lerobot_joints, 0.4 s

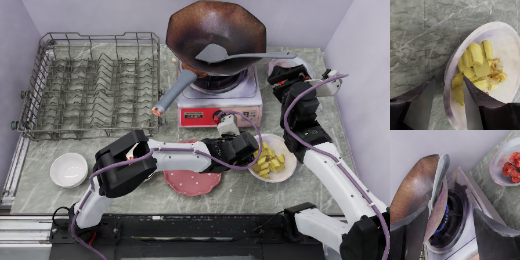R joints 16 62 45 9 31 49, 375 -258 281, 96 -24 -12, -26 -67 -70, 57. L joints -68 120 81 -10 -23 -74, 232 -180 52, 59 -42 -68, 6 -83 56, 37. Camera -179 23 956, 48 -4 -87, -1 -100 4
{"right_j1.pos": 16.4, "right_j2.pos": 61.7, "right_j3.pos": 44.6, "right_j4.pos": 8.6, "right_j5.pos": 30.6, "right_j6.pos": 48.6, "right_grip.pos": 64, "left_j1.pos": -68.1, "left_j2.pos": 119.9, "left_j3.pos": 81.1, "left_j4.pos": -9.5, "left_j5.pos": -23.2, "left_j6.pos": -74.0, "left_grip.pos": 42}

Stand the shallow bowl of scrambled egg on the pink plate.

{"right_j1.pos": 8.8, "right_j2.pos": 56.0, "right_j3.pos": 43.7, "right_j4.pos": -3.8, "right_j5.pos": 13.8, "right_j6.pos": 27.4, "right_grip.pos": 65, "left_j1.pos": -68.3, "left_j2.pos": 119.9, "left_j3.pos": 81.2, "left_j4.pos": -10.2, "left_j5.pos": -24.4, "left_j6.pos": -73.4, "left_grip.pos": 42}
